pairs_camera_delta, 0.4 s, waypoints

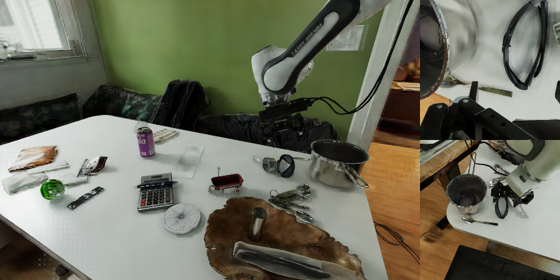R 286 16 762, 35 88 33, -91 23 35, 88. Camera 434, -2 -90 -43

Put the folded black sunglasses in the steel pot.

position x=-8 y=+16 z=-11 rotation rx=+2.5 ry=+2.0 rz=+10.6
